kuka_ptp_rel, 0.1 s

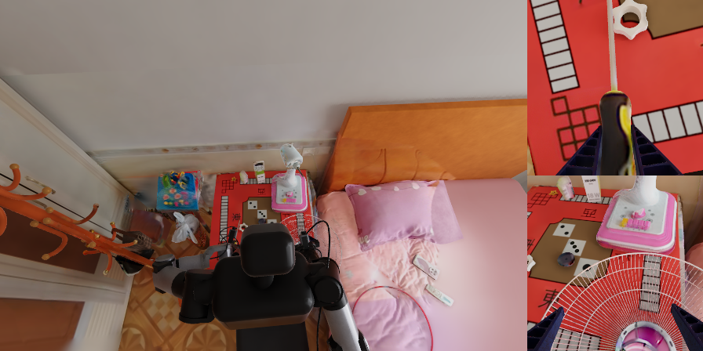R joints 47 -21 14 -143 -8 31 -88, 249 -209 228, 81 14 -57, 16 -99 -3, 103. L joints -29 51 -73 -121 7 73 19, 271 157 103, 44 -4 -90, -25 -96 -8, 29. Camera -95 -12 1511, 51 -3 -86, -9 -100 -2

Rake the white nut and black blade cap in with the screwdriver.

L: PTP_REL {A1 4.75, A2 -0.98, A3 0.12, A4 4.42, A5 -10.85, A6 -4.76, A7 -5.93}
L: GRIP(0.0)
